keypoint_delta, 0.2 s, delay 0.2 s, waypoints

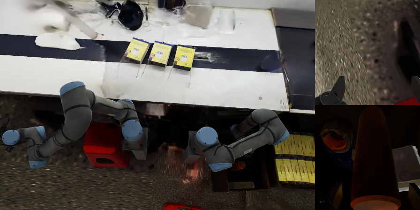R 732 1982 235, -16 84 -52, 96 1 -28, 88. L -877 1364 297, -46 88 13, 39 7 92, 88. Camera 1475, 0 93 37, 100 0 0

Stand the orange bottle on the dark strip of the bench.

R499504497 L500500499501500501499500502
